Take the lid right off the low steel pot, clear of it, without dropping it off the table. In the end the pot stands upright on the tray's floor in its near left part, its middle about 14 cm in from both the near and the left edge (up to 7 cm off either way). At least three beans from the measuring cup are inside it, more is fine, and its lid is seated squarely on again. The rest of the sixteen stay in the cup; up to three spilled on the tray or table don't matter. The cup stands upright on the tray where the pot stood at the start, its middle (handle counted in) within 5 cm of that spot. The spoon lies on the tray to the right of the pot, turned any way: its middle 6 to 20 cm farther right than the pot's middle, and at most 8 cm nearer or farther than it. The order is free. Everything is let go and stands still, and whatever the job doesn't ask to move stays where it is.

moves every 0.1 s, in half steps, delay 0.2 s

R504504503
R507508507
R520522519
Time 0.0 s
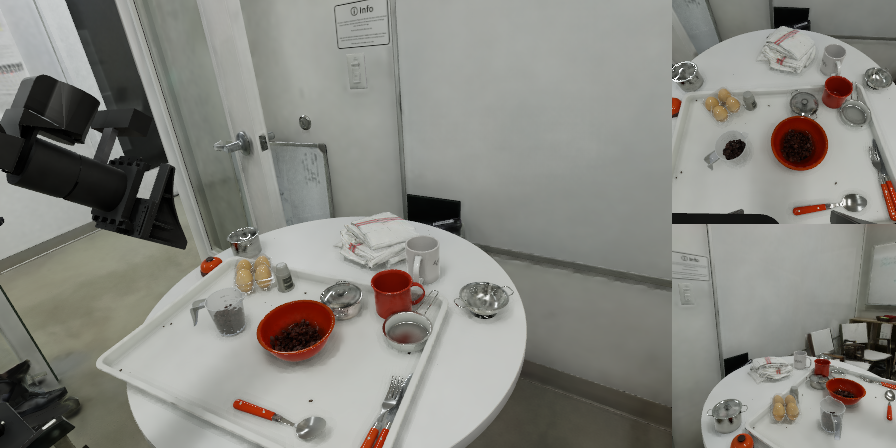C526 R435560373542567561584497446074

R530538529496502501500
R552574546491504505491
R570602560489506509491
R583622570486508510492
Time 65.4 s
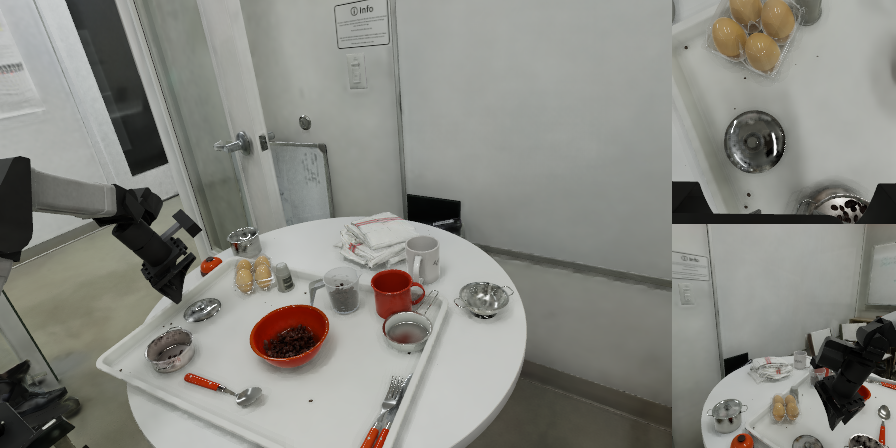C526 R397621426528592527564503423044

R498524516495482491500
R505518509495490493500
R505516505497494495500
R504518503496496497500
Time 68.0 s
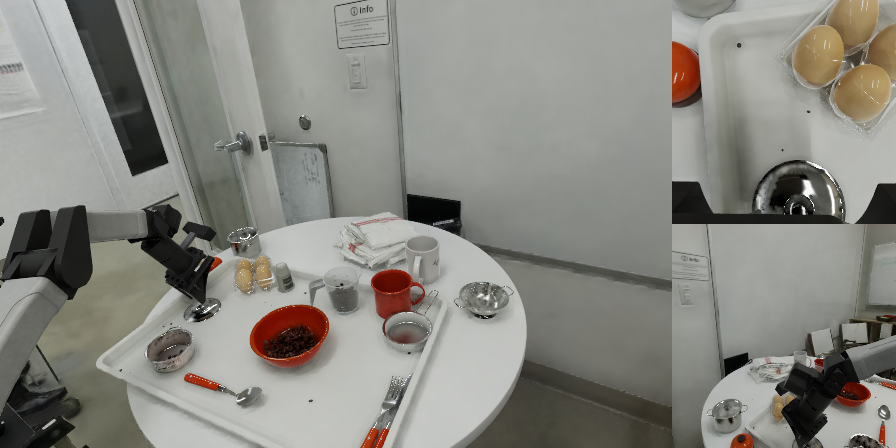C526 R398639445527590535581498442044

R508516489495500505500
R507514491495500505500
R508512489495500505500
R509512491495502503500
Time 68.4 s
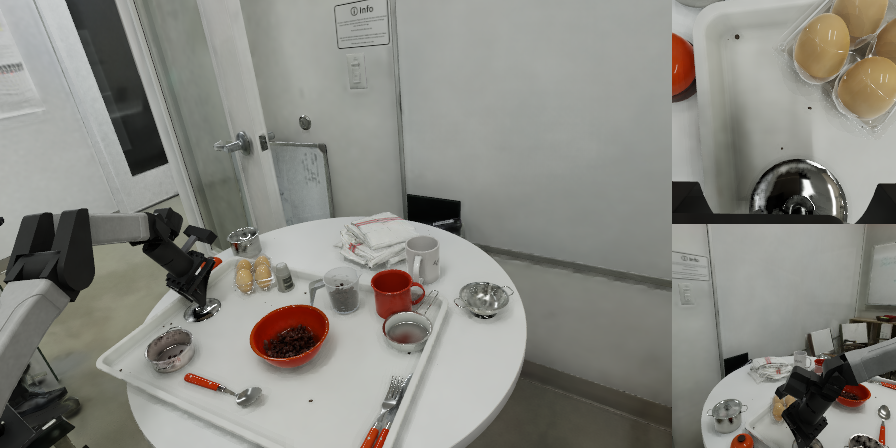C526 R398640445527590534582497443044

R509512491495502503500
R509510491
R509506493
R505502497
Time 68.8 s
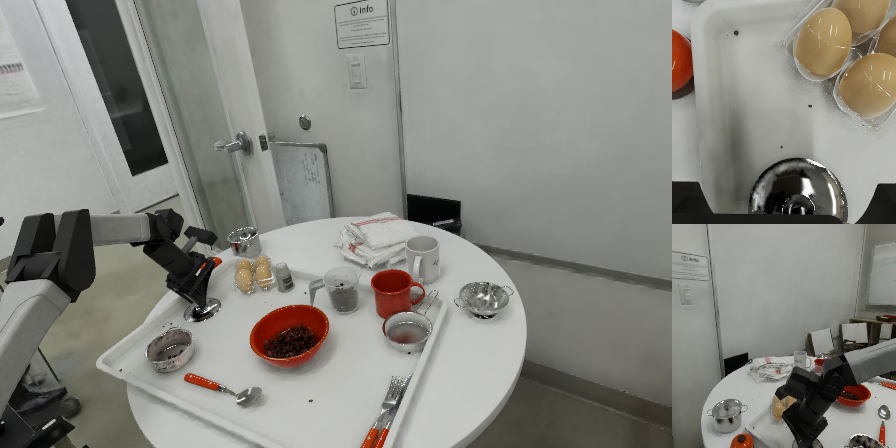C526 R398641444526591533582498443044

hold
hold
hold
hold
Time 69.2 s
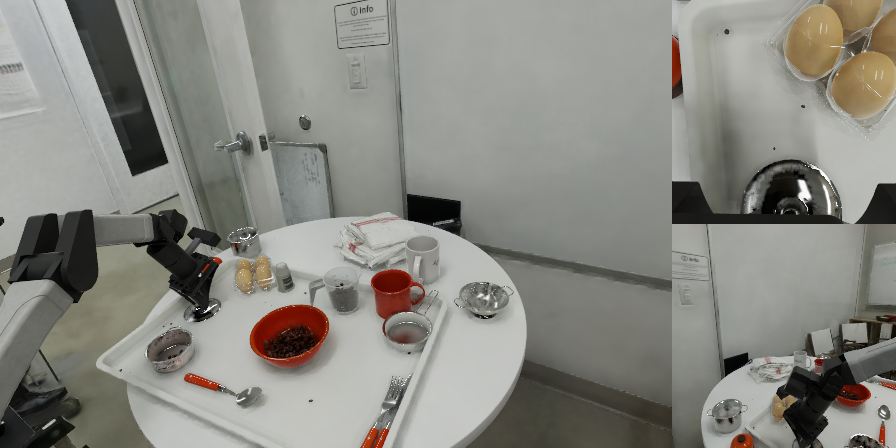C526 R399642444525591532582498442044

R498500500500500500460
R498500500500500500460
R498500500500500500471
R498500500500500500488
R498500500500500500488
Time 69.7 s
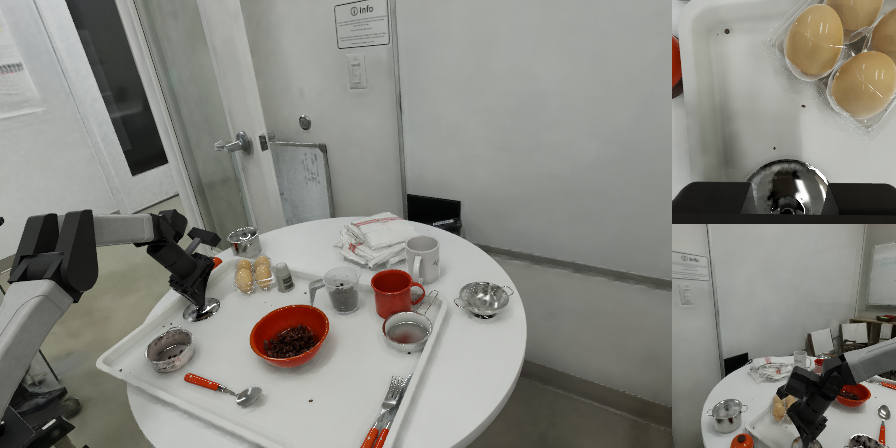C526 R399642444525591532582498442013

R498500500500500500488
R499470510506500501490
R499442520512500500490
R499428524514500500490
R500414528518500501490
R501414524516500500490
R499416518512500500490
R500402512510500499490
R499386510508500499490
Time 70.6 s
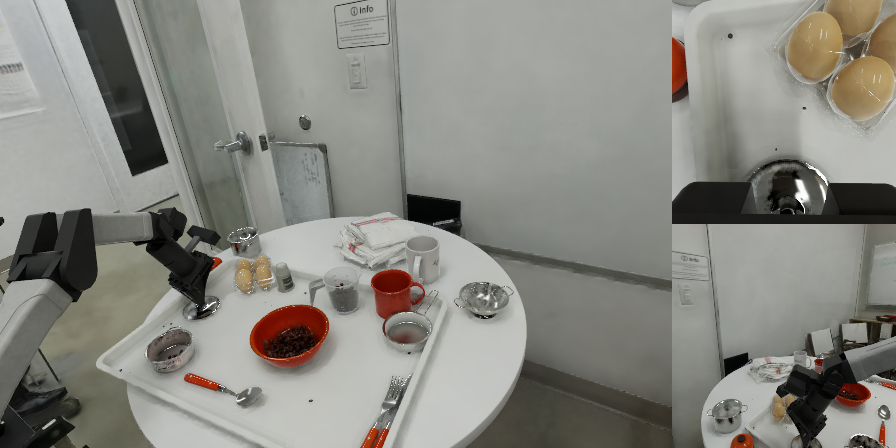C526 R399640444525591533582498442012

R499352504512500500490
R500318502520500499490
R498332459522500499490
R494370410516500500490
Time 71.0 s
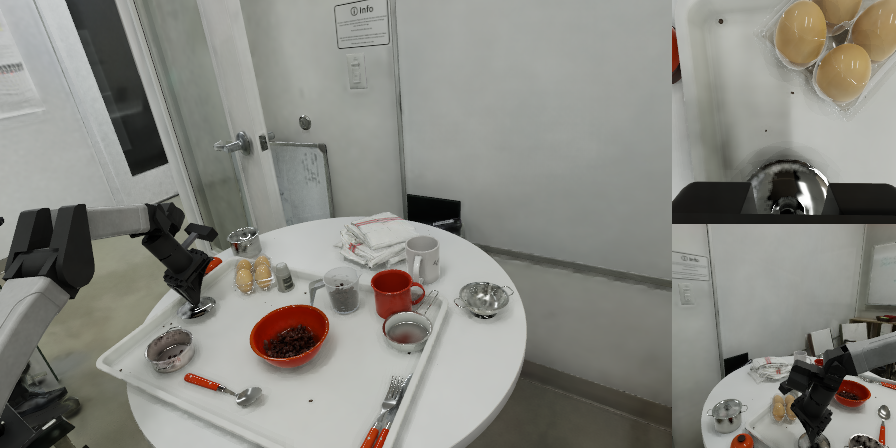C526 R399634439525593527582495442012

R494424370508500499490
R493464352
R493490348498500500490
R494494354
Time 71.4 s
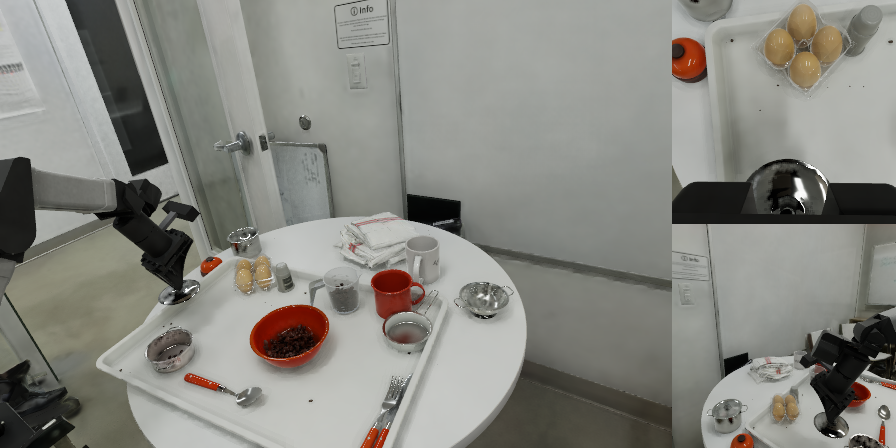C526 R399617425525591533582499442012

R496500384504500501490
R495506404
R496506439
R496502455504500501490
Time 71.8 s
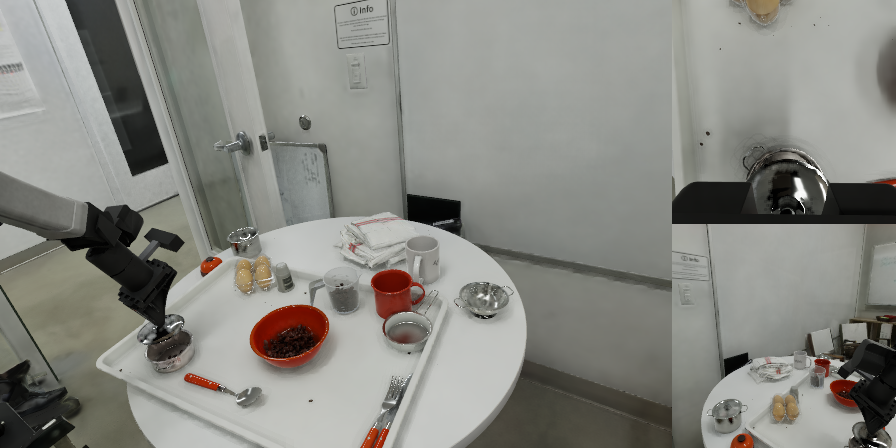C526 R398621401525592530582497442012

R499488482
R499478496508500499490
R499472504510500499490
R499472504510500499490
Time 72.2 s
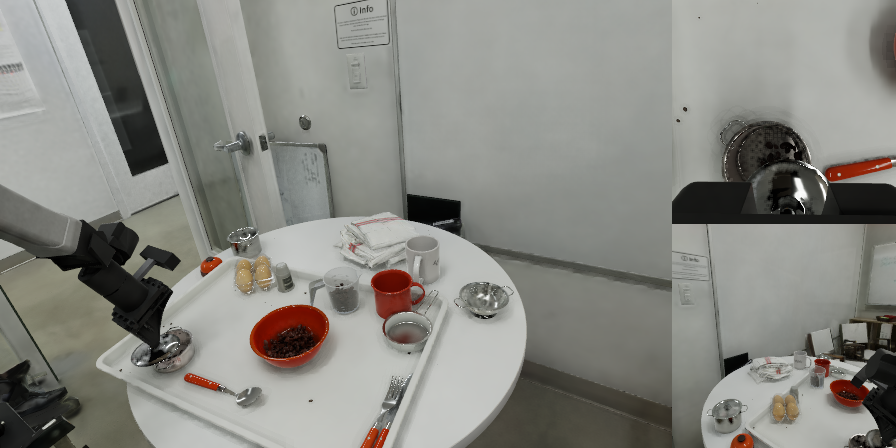C526 R397626393525593528582495442012

R499474504510500499490
R499474504510500499490
R501478504508500499490
R500488502
hold
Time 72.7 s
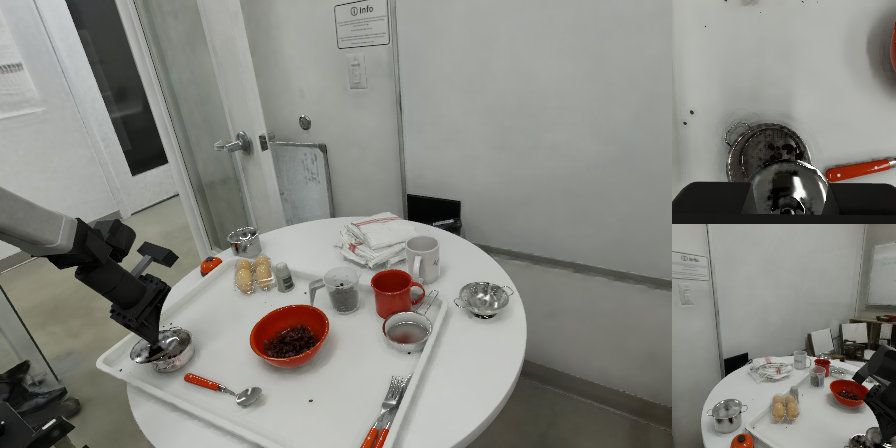C526 R397623394525592531582497442012

R501502496
hold
hold
hold
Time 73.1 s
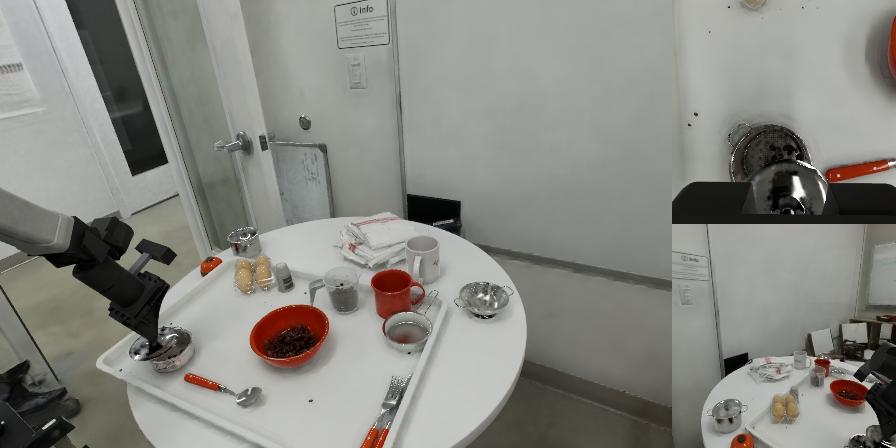C526 R397622394525591532582498442012

R501502504
R501504508
R501512520
R501518533
R502530545
R502542557
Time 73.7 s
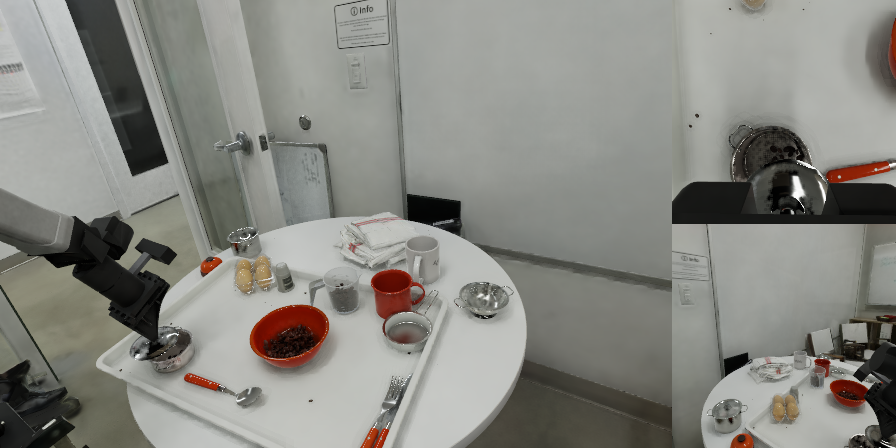C526 R397622394525591533582498442012

R501544547
R501544536
R500536526
R501532522
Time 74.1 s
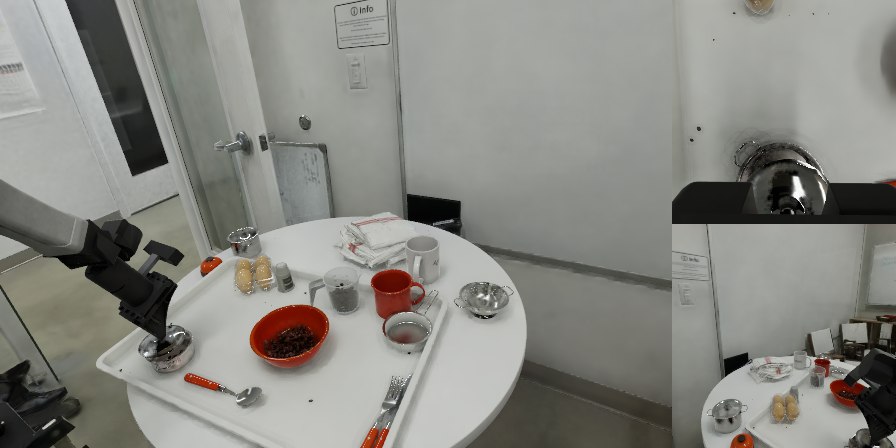C526 R398627400525591533582498442012

R499522518
R499518518
R500514516
R500514516
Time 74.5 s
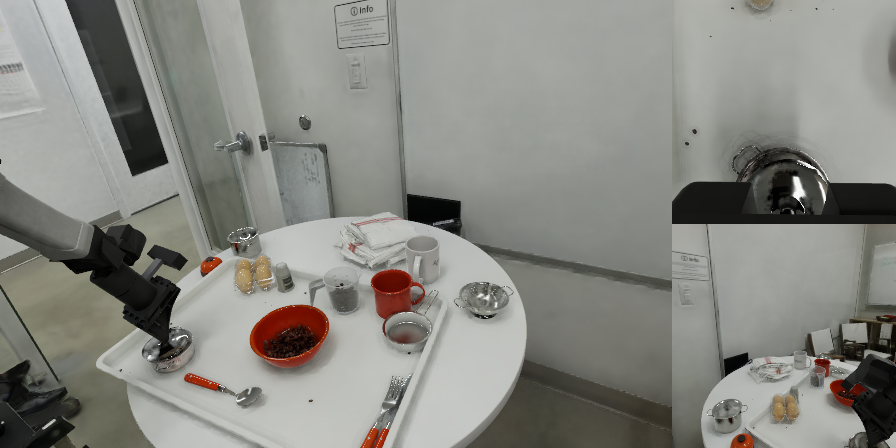C526 R398630401525591533582498442012

R500514516
R500514516
R500512512
R499508506
R499502504
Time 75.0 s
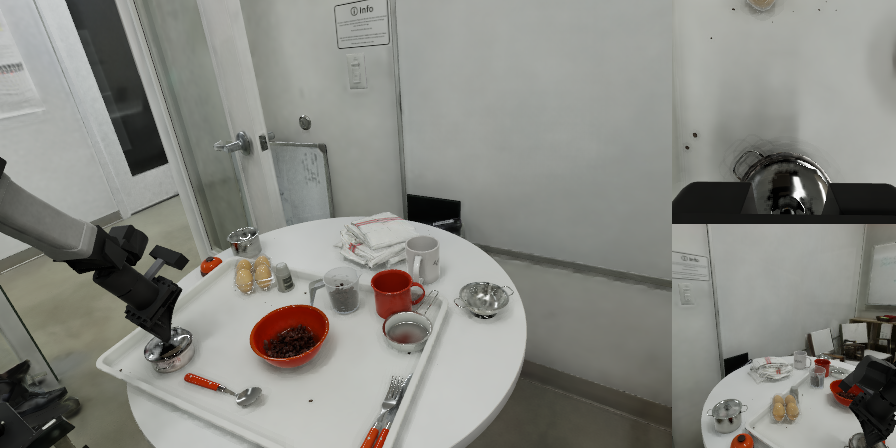C526 R398631402525591532582498442012

hold
hold
hold
hold
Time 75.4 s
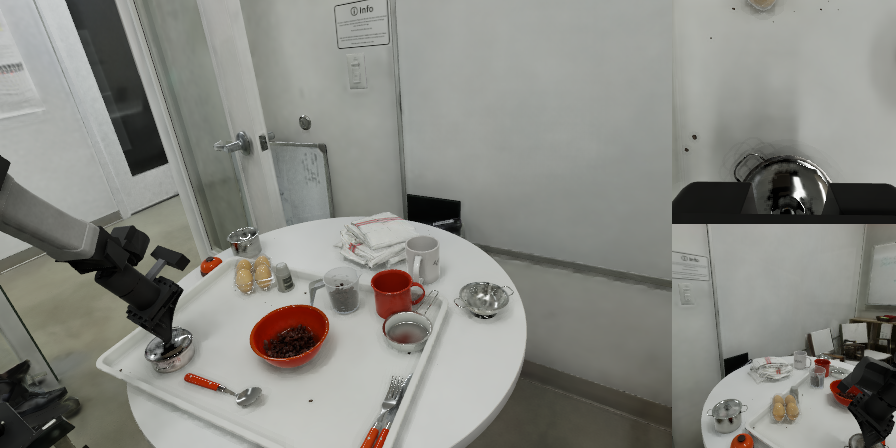C526 R398631403525591532582498442012

hold
R500502500500500500518
R500500500500500500518
R498500500500500502517
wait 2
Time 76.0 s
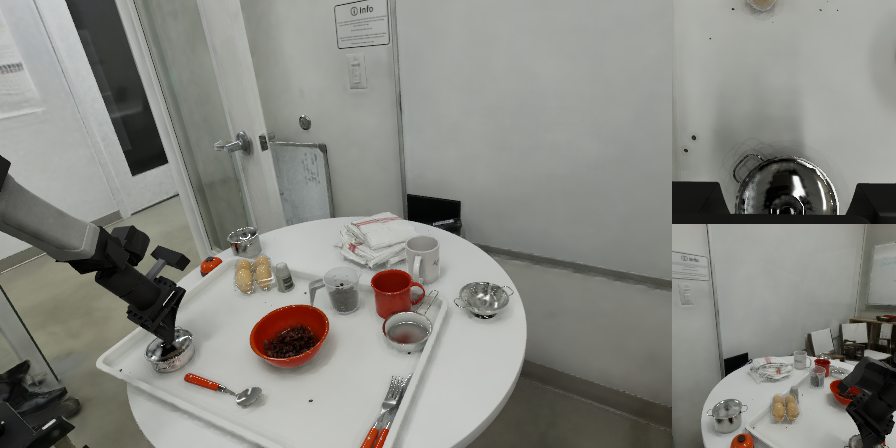C526 R398631403525591532582498442031

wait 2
R499480508506500501500
R500458516512500500500
R499442522516500500500
R500426528520500501500
R501426524518500501500
R500438514510500499500
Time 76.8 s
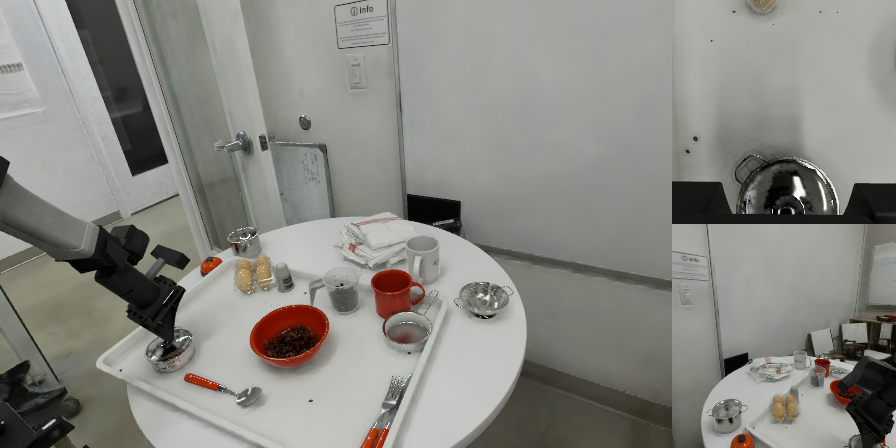C526 R398630404525591533581499442030

R498430498
R500416488502500500500
R497396465504498501509
R495386451508498501509
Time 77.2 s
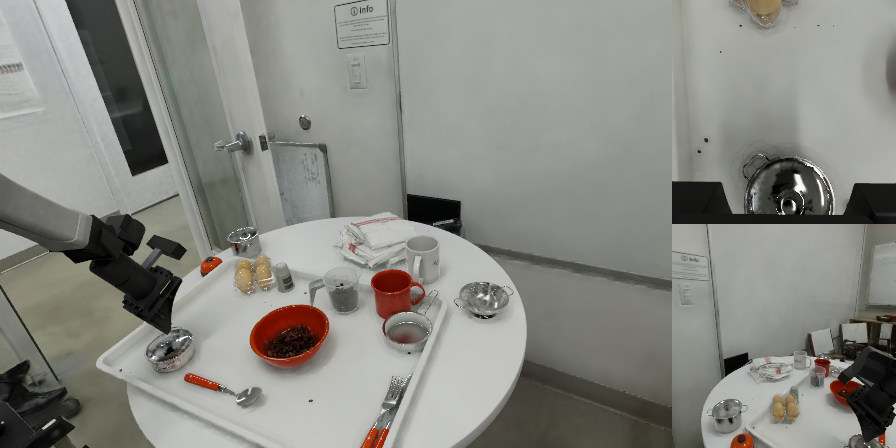C526 R398625403525591532581498442030

R493404432508500501512
R492438412502500500507
R492478416494498501507
R494496430492498501500
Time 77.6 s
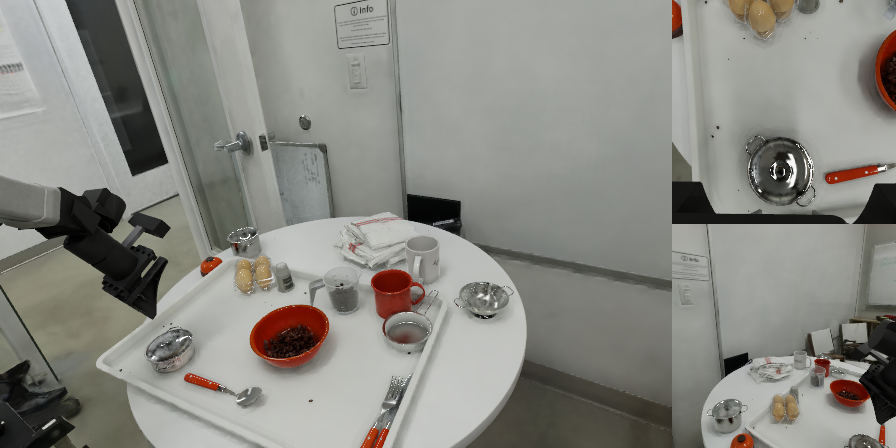C526 R398608396525590535581500442045

R496500455
R497496467
R497494475
R497494477
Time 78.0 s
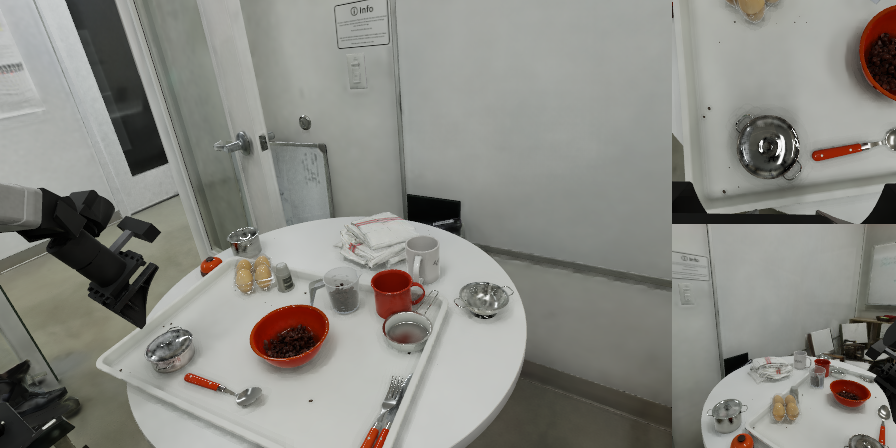C526 R397607389525591532581498442049

R497496477
R497496477
R496496483
R497498492
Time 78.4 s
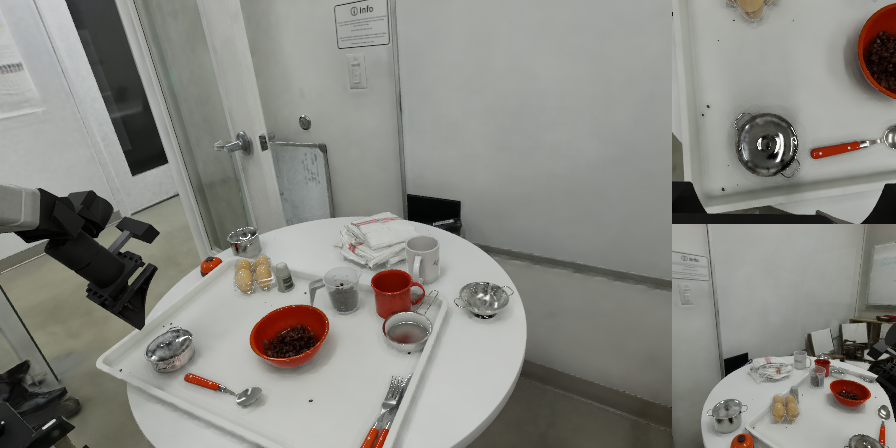C526 R397607387525591532581498442049

R499500494
R499502496
hold
hold
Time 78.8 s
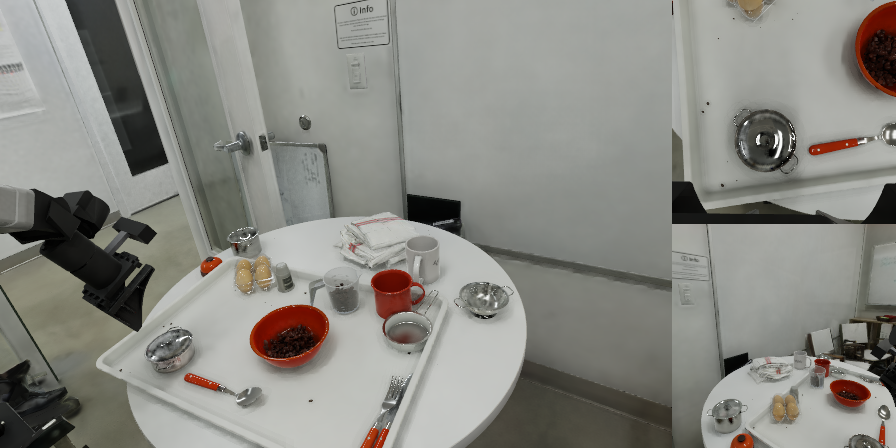C526 R397606386525591532582498442049

hold
R504502499
R510502499502500498500
R529508496503502496500
R545510496507502495500
R578518491509502491496
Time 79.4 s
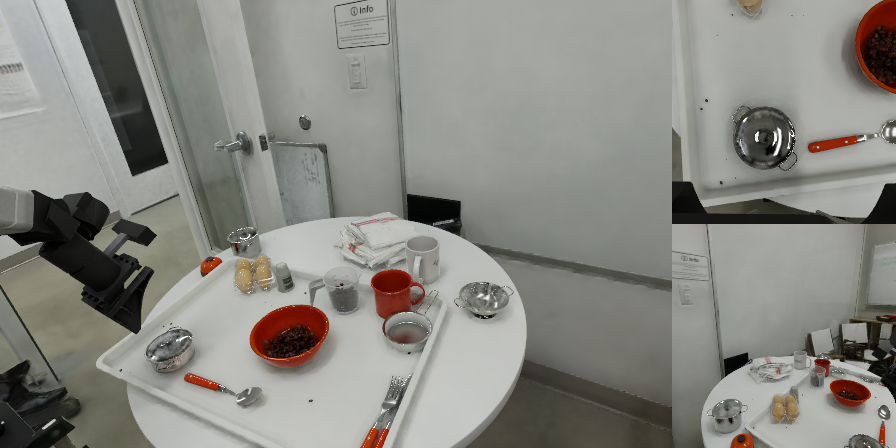C526 R396607385525591532582498442049

R609524483512504490500
R637532475512504486493
R648538468512502484500
R644548468510498485495
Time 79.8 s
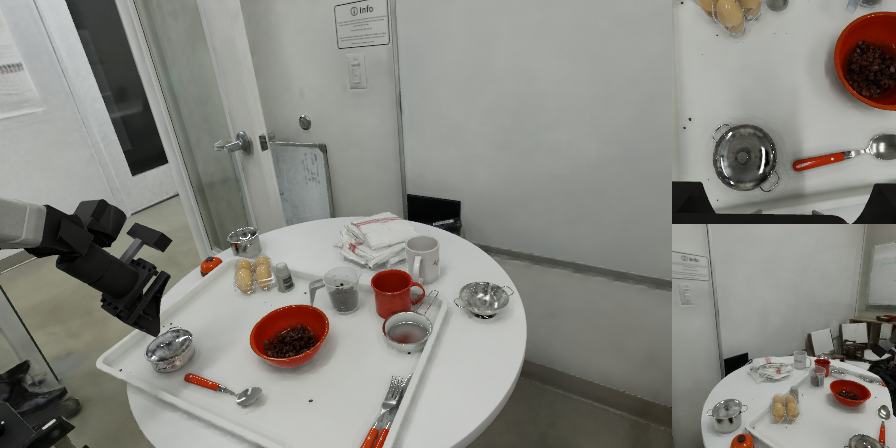C526 R408610385529588539580501439043

R638556467506496485500
R616576476501494490500
R598602475495492495500
R572616478490492501500
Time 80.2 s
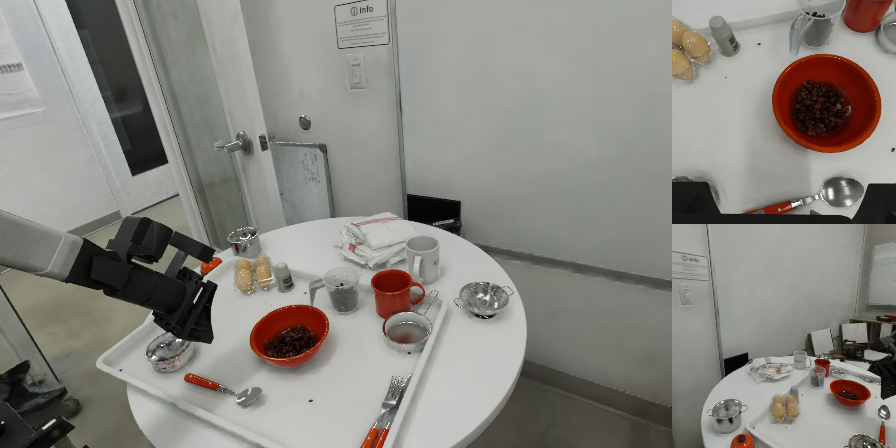C526 R433615382540578548576501435039

R557612484490492503500
R536588489492494503500
R527564494494496501500
R522534501
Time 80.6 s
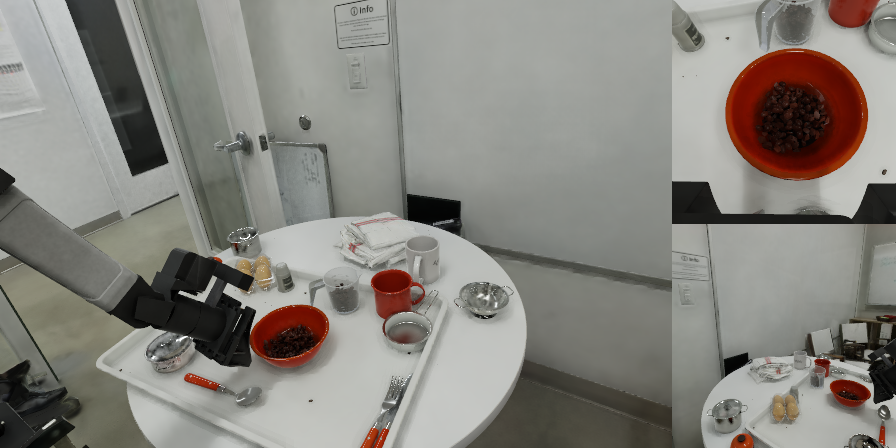C526 R445630380540578548577500436038

R520520501
R520516499
R520514499
R520514499
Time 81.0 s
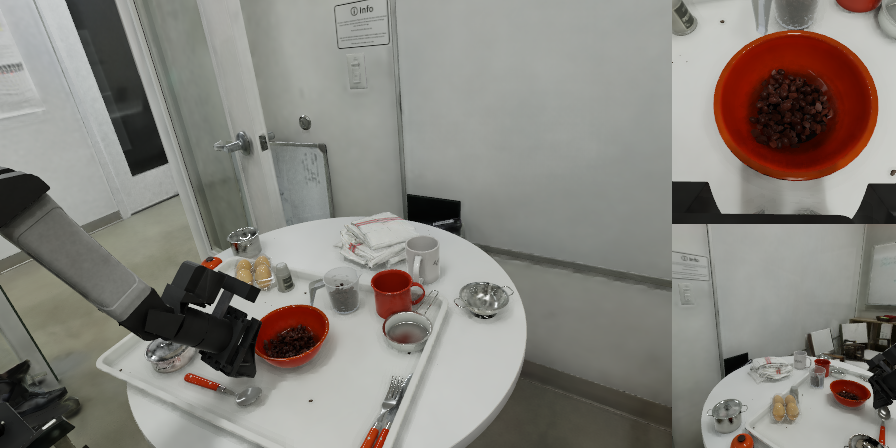C526 R445635380538579548578499438038

R520516499
R518510503
R513500506
R511494510
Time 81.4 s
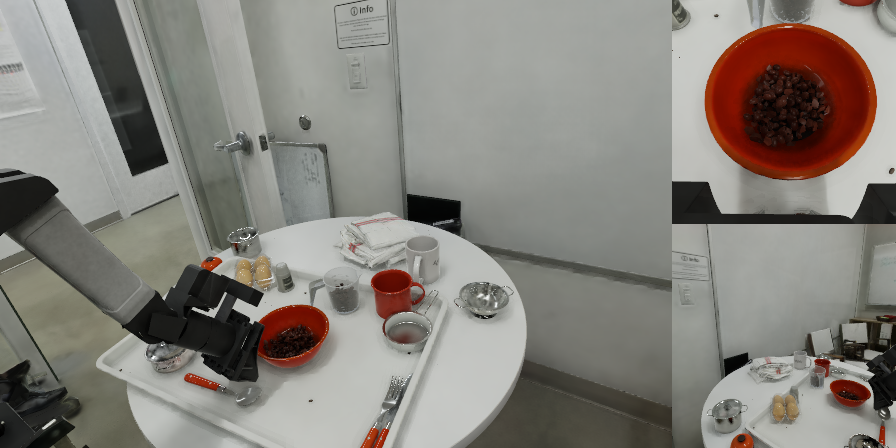C526 R446637379538580546578499438038

R507496505
hold
hold
hold
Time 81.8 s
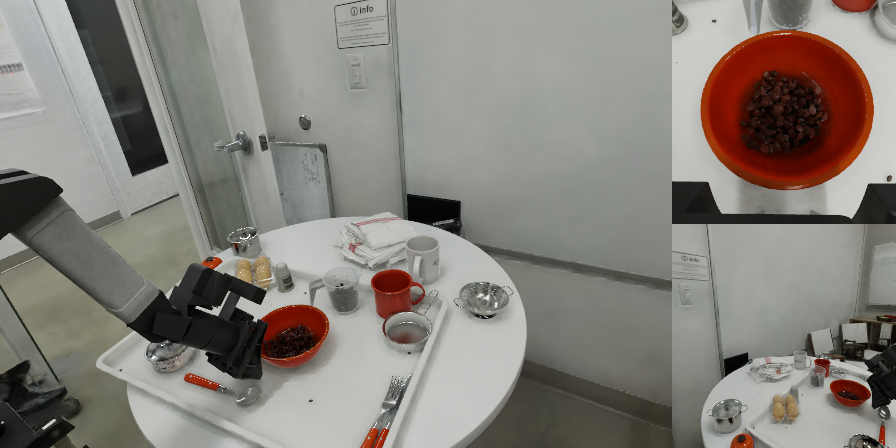C526 R448636380539579547578498438038

hold
R501502504
R503502506
R510500516
R513498520
R515498520
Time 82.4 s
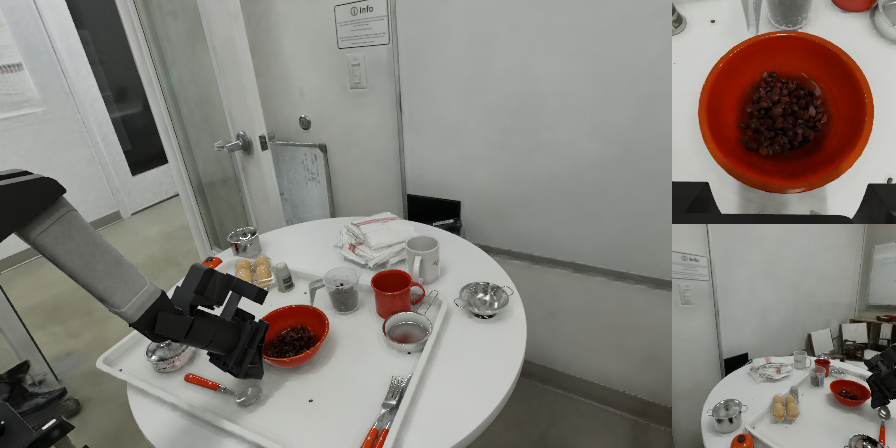C526 R449637381539579547578498437038

R512500516
R509504511
R507504511
R507504509
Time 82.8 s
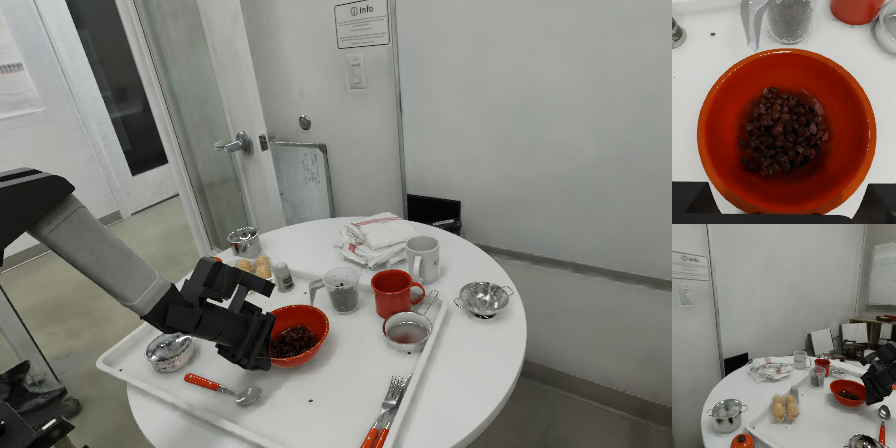C526 R452636385540578548578499437038

R509502509
R505502505
hold
hold
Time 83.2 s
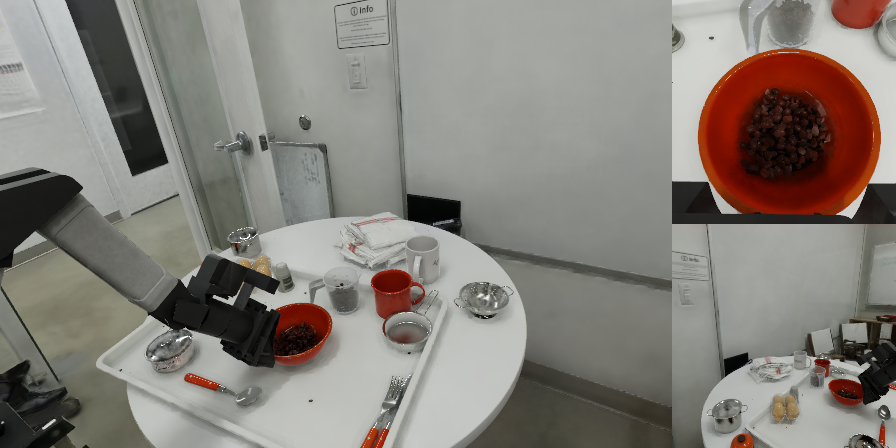C526 R453636387540579548578499437038

R498502498
hold
hold
hold
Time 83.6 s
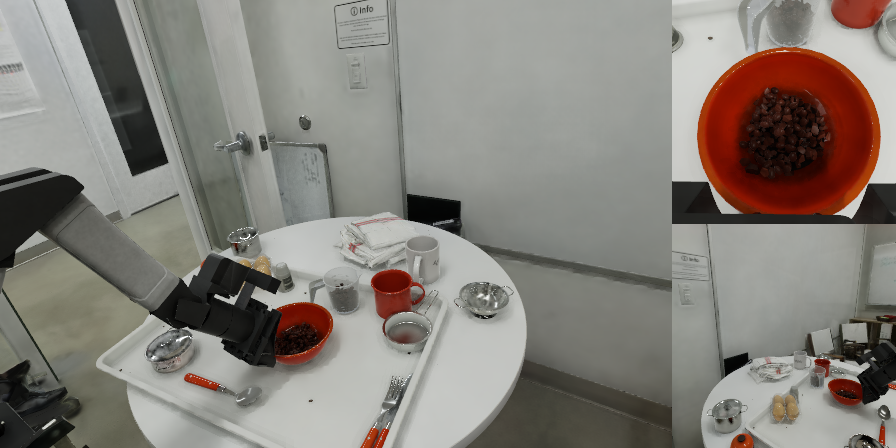C526 R453636387539579547578499437038

R500500502
R503500505
R505500507
R505500507
